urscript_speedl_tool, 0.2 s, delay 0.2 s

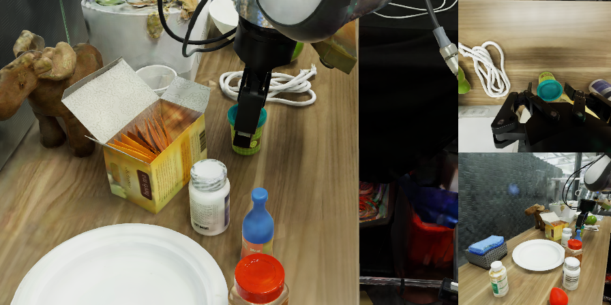R 22 492 626, -16 99 3, -16 0 -99, 71. Camera 529, 0 65 76, 100 0 0

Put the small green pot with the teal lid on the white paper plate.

speedl(in_tool([0.000, 0.000, 0.000, 0.00, 0.00, 0.00]), a=5)
rq_move(213)
